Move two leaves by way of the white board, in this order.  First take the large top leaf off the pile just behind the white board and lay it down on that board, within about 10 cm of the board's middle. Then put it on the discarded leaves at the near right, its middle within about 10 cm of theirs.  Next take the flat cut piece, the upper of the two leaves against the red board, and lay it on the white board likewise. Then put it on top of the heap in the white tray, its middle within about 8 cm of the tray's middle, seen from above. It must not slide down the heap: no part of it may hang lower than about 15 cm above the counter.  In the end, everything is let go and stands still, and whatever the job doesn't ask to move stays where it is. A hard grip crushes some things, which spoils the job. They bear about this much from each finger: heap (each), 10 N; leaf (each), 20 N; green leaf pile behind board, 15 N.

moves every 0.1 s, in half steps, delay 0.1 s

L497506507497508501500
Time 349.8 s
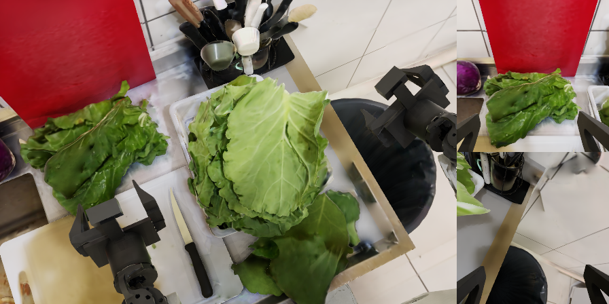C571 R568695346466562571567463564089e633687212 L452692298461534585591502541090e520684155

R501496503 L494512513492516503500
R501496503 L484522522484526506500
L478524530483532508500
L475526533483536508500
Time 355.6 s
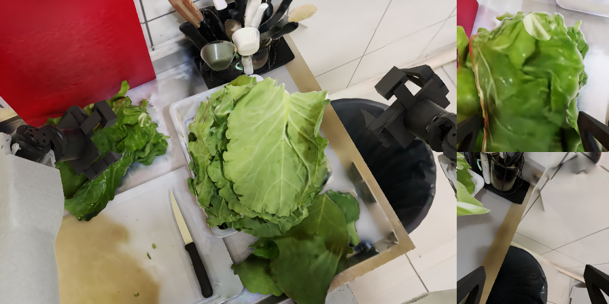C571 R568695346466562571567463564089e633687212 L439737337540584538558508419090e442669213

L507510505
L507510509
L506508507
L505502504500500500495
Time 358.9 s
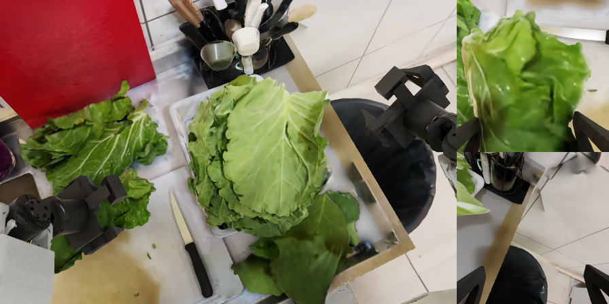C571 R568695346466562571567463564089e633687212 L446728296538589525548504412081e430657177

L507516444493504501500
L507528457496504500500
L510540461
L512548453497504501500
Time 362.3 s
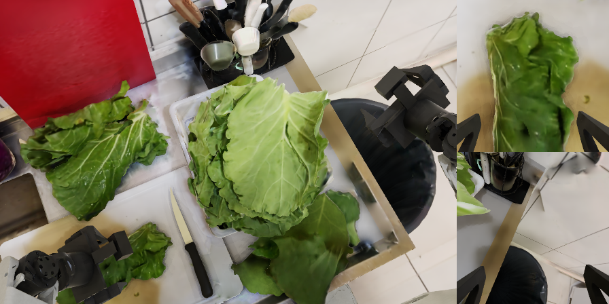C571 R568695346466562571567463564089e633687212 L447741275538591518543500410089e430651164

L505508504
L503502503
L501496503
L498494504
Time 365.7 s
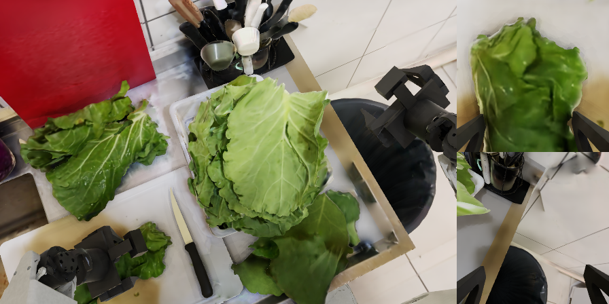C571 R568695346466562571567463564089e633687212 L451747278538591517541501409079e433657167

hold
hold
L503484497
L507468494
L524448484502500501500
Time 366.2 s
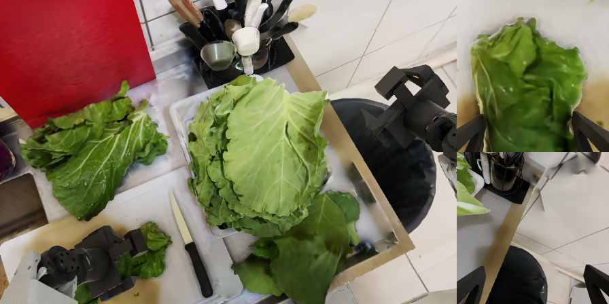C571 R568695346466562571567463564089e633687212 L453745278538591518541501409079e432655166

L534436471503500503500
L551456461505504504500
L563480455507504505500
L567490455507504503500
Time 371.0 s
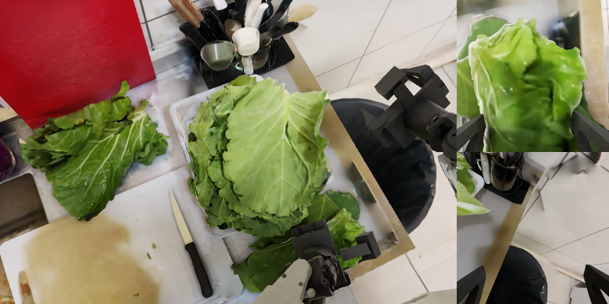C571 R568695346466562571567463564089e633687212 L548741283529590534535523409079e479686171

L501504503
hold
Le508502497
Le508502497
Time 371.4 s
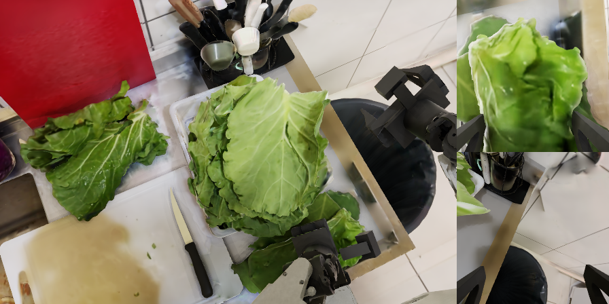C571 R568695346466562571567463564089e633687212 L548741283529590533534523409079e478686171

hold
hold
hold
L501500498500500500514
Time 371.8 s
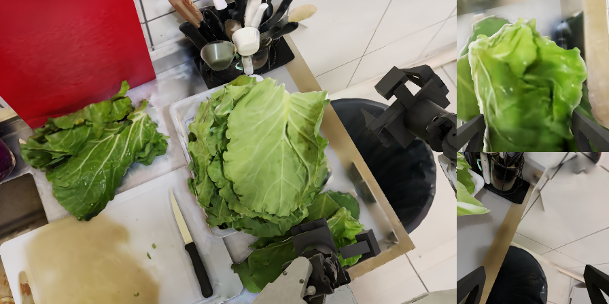C571 R568695346466562571567463564089e633687212 L548741284529590533535523409079e479686171

L501500498500500500511
L500500500500500500507
hold
hold
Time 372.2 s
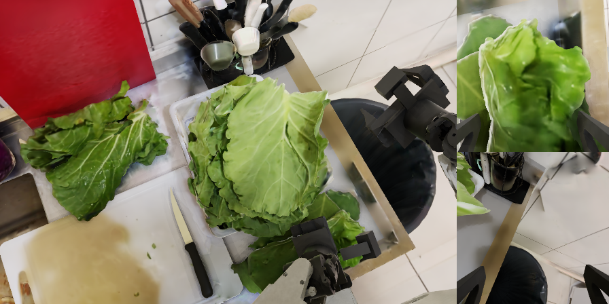C571 R568695346466562571567463564089e633687212 L548741283529590533534523409089e479686171

hold
L495484496
L491470490
L482448481
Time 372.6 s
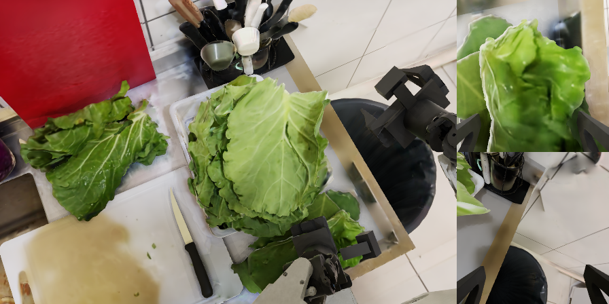C571 R568695346466562571567463564089e633687212 L548739283529590533534522409089e479686170

L472436475e493488465
L479458482e504492469
L499488487
L515504485
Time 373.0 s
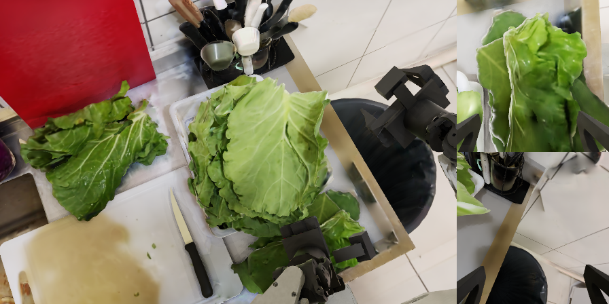C571 R568695346466562571567463564089e633687212 L544730280528590534535524409089e477684166

L503502497
hold
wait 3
L481496490
L458494480
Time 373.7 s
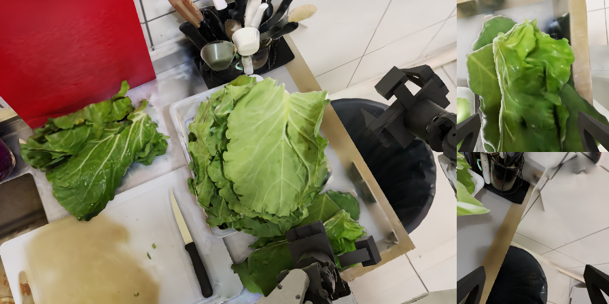C571 R568695346466562571567463564089e633687212 L544731279529590533535522409089e476683164

L437494469
L432494460e480470439
L433492458e486468437
L464496467
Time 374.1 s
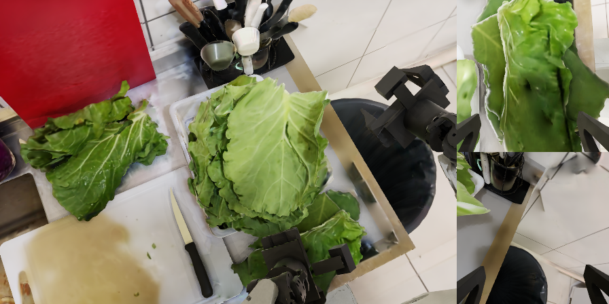C571 R568695346466562571567463564089e633687212 L529729275527590535536524410089e471679157

L470496463
L450492465
L428486465e466458453
L453498471e482472466
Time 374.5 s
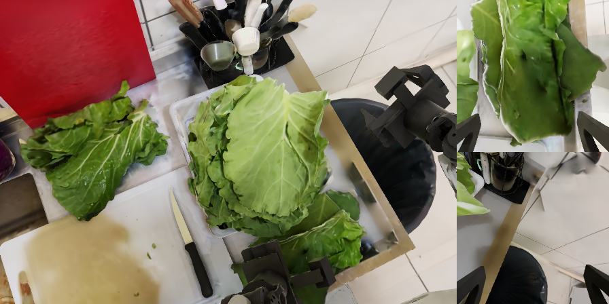C571 R568695346466562571567463564089e633687212 L520727270528590534535524409089e468674150

L466498468
L460492467
L427488467
L453498473
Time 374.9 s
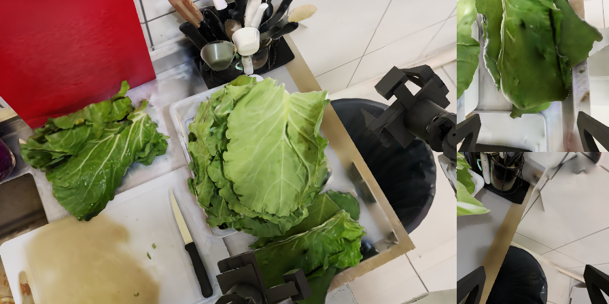C571 R568695346466562571567463564089e633687212 L510725265528590534536523410089e463668144

L463498475498500499500
L453492482
L427492482501498498500
L452498484
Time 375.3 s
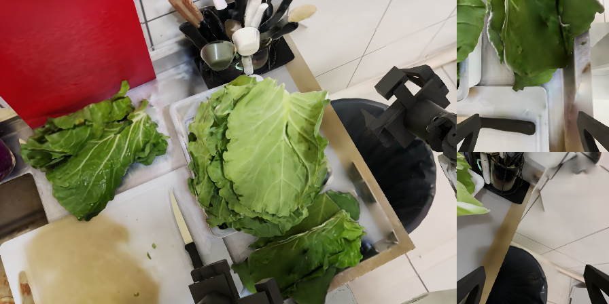C571 R568695346466562571567463564089e633687212 L500723262530589535537523410089e458661139

L458500491497498497500
L449500498498498495500
L424498505499496497500
L450502500
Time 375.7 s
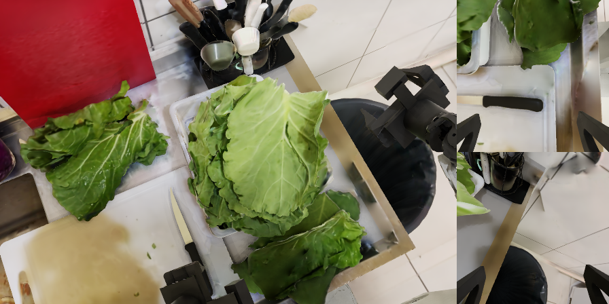C571 R568695346466562571567463564089e633687212 L489723262531588535539522411089e454657137

L461502509500498496500
L452502521499496491500
L432500532501492492500
L450498526503494499500
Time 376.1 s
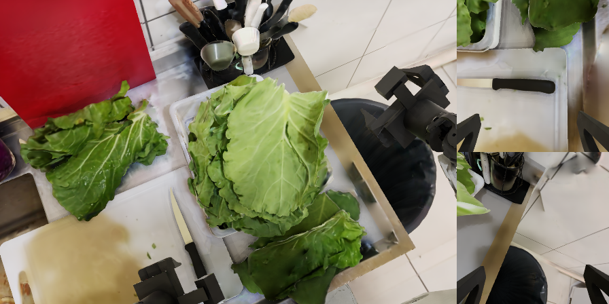C571 R568695346466562571567463564089e633687212 L479723265534587536543520412089e451656139

L466500529502496496500
L462502538499496491500
L446504551500492489500
L455498539503494497500
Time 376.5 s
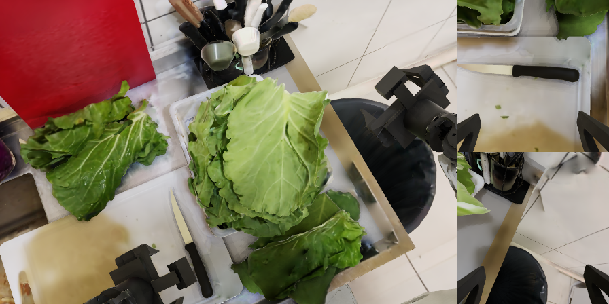C571 R568695346466562571567463564089e633687212 L471724271538585537547517413089e450659144

L465498542503494497500
L467502547501494492500
L457506560501492487500
L468498545502494494500
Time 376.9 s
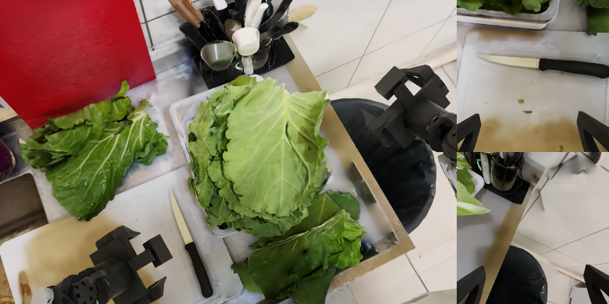C571 R568695346466562571567463564089e633687212 L464724280540582540552515416089e450663151

L466496544502494496500
L466502549501494492500
L456506562502492490500
L468498545502494494500
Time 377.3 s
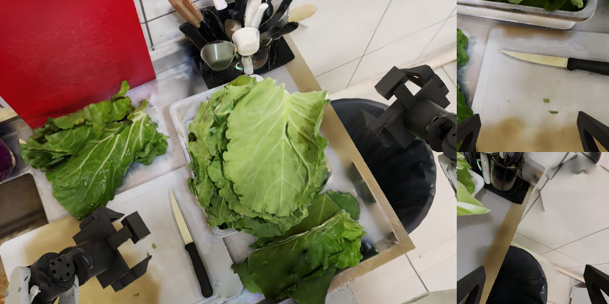C571 R568695346466562571567463564089e633687212 L456725289542580542557513419089e450668159

L470496544502494494500
L468502549502494490500
L457506560500492489500
L470498544502494494500
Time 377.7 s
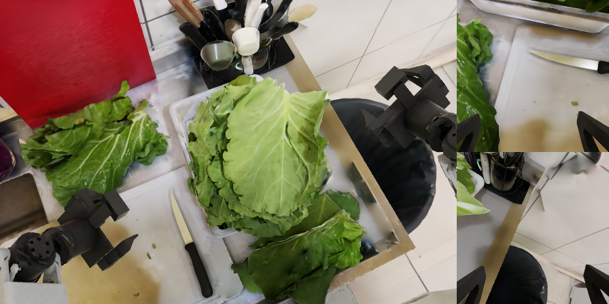C571 R568695346466562571567463564089e633687212 L449726298545577545561510421089e449671168

L470494546502494494500
L466502549501494492500
L456508562502492490500
L470496546502494494500
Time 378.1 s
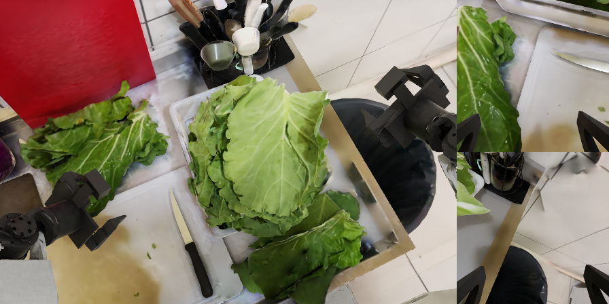C571 R568695346466562571567463564089e633687212 L443727307547575547565507424089e449674177

L472494545502494494500
L465498550501494492500
L454506561500492489500
L471496547503494493500
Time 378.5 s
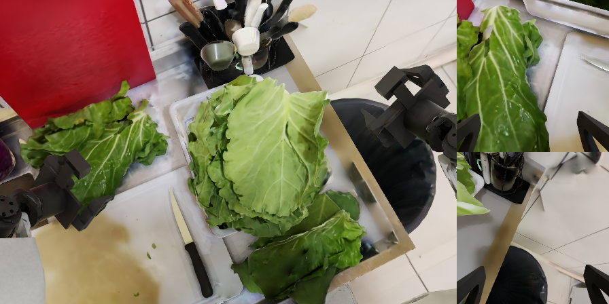C571 R568695346466562571567463564089e633687212 L435727316549572550569504428089e449675188

L471494547503494493500
L468502549501494492500e491496557
L455508559499492491500
L468492545502496494500
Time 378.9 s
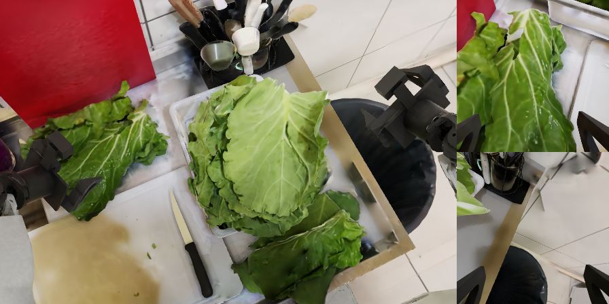C571 R568695346466562571567463564089e633687212 L429729324551569552572500430089e448675199

L469492548504494495500
L467500556504494491500
L465512557500492489500
L485510555501494494500
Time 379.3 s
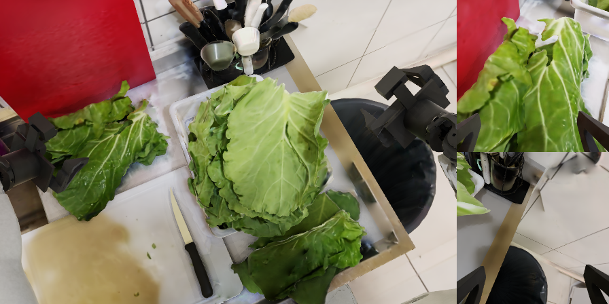C571 R568695346466562571567463564089e633687212 L421730333551565555575497434089e448674210

L503508549
L510514537501500498500
L507514525
L504514515
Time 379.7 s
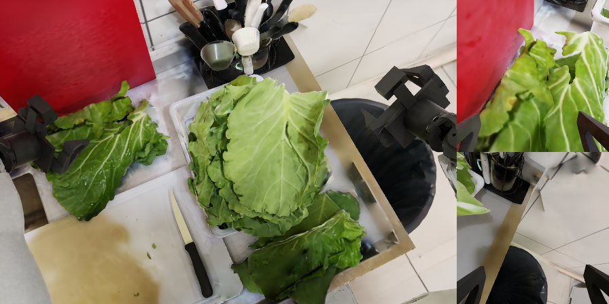C571 R568695346466562571567463564089e633687212 L423730342553563557576496435089e449673219

L508514512
L509512510
L511510511
L508506512
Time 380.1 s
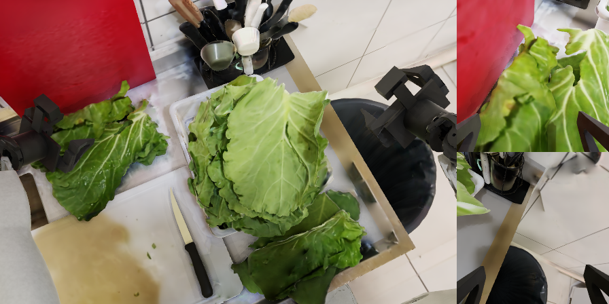C571 R568695346466562571567463564089e633687212 L425733343553564557576495435089e450673222

L506508511
L507510509
L505506504
L501502503
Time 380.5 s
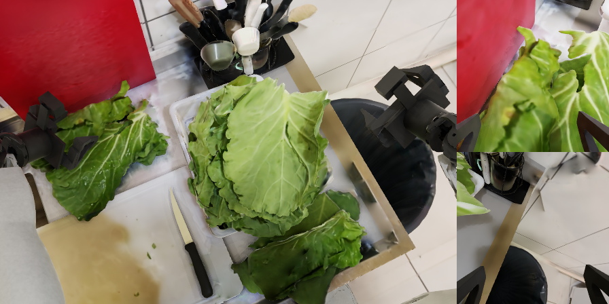C571 R568695346466562571567463564089e633687212 L426735345553563557576495435089e451673224

hold
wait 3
L502502505
L504504511500502500500
L505502513
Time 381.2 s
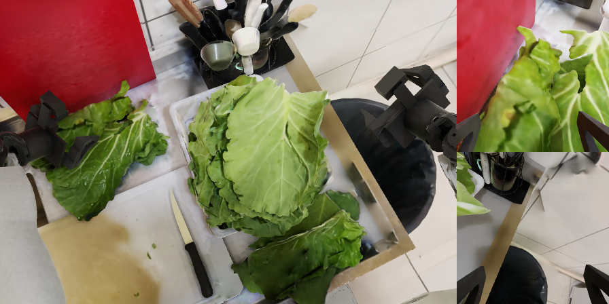C571 R568695346466562571567463564089e633687212 L426735345552564556576496435089e452673225

L507502514500504500500
L507502514
L505504513
L506506511502502501500
